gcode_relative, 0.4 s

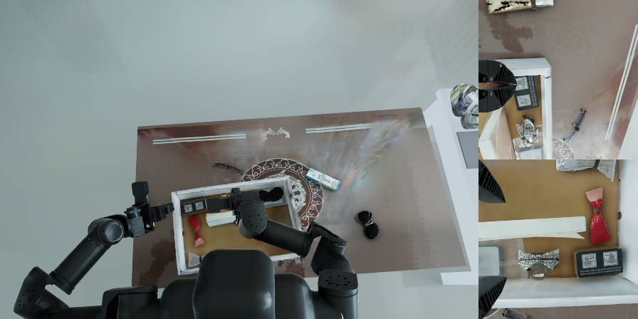R 351 5 137, 5 17 -98, 99 9 6, 92. L 367 257 168, 38 -32 -87, 0 -94 35, 0. Camera 78 -20 1470, 34 0 -94, -4 -100 -1

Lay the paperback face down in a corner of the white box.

T1 G91 G1 X-6.2 Y7.8 Z-6.3 A-1.0 B2.9 C1.9 S94.4
T2 G91 G1 X0.5 Y-0.1 Z0.3
